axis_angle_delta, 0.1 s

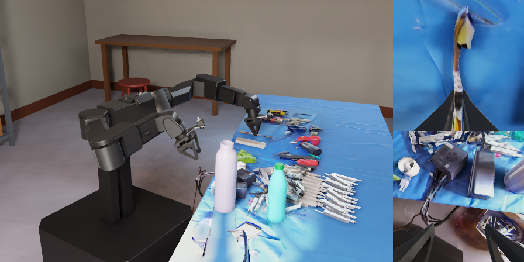R 551 -80 133, 54 28 -79, 46 -89 0, 67. L 487 544 15, 19 1 -98, 6 -100 0, 10. Base. Camera 1450 -1361 798, -54 77 -34, 82 58 0

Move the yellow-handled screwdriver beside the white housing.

right rotation: -0.91 0.16 -0.37 0.1; gripper: 6.8
left position: -0.1 -0.1 -0.2; rotation: -0.51 0.77 -0.39 0.3; gripper: 0.0
base: 0.0 0.0 0.0
